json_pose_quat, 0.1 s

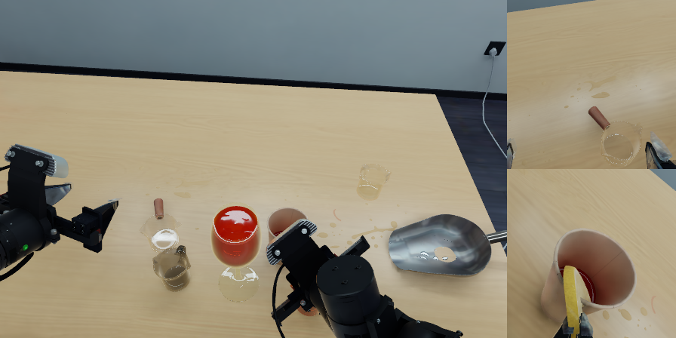R 254 -105 101, 80 37 -47, 56 -73 39, 6. L 266 222 193, 86 -26 -43, -28 -96 1, 87. Camera -30 -55 605, 68 6 -74, 9 -100 0
{"right": {"position": [0.254, -0.105, 0.101], "rotation": [0.007, 0.775, 0.365, 0.516], "gripper": 0.006}, "left": {"position": [0.266, 0.222, 0.193], "rotation": [0.078, 0.838, -0.120, 0.527], "gripper": 0.087}}

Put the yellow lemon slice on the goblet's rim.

{"right": {"position": [0.256, -0.107, 0.116], "rotation": [0.008, 0.772, 0.365, 0.520], "gripper": 0.003}, "left": {"gripper": 0.088}}
